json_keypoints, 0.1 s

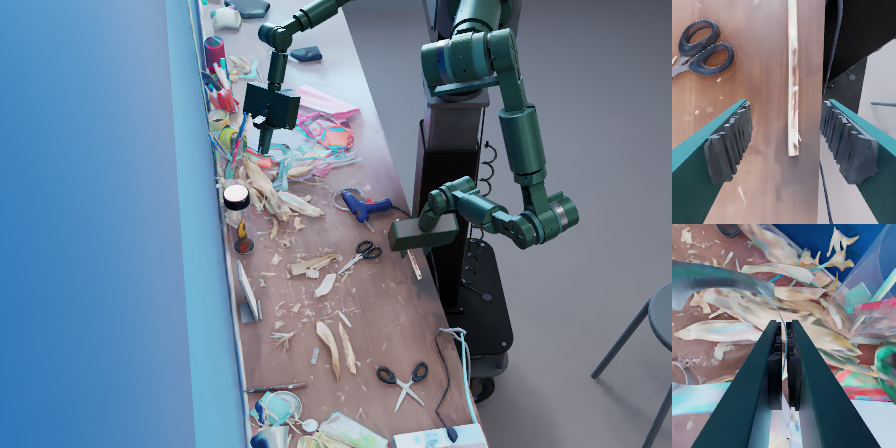R 461 -103 128, 21 41 -89, 79 -61 -10, 4. L 82 233 65, 7 -40 -91, -99 -17 -1, 51. Base. Camera 319 1718 1577, -2 -72 -69, -100 3 0
{"right": {"points": [436.4, -152.6, 235.0, 451.5, -96.2, 129.5, 470.6, -110.8, 127.2]}, "left": {"points": [72.9, 281.1, 174.6, 47.1, 226.7, 64.9, 116.6, 238.7, 65.3]}, "base": [0.0, 0.0, 0.000]}

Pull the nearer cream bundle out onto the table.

{"right": {"points": [443.5, -168.4, 238.3, 449.1, -107.9, 134.4, 466.2, -117.8, 131.4]}, "left": {"points": [90.2, 263.9, 184.2, 69.3, 204.6, 75.8, 138.9, 223.5, 76.0]}}
